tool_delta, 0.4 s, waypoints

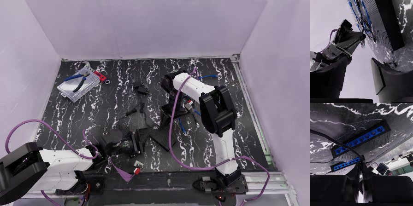R 42 773 366, -13 88 -47, 49 -35 -80, 3. L -36 739 318, 86 36 36, -44 88 18, 48. Camera 843, 0 84 53, 100 0 0

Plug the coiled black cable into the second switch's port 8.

R491504493501499502497 L500500500500500500501
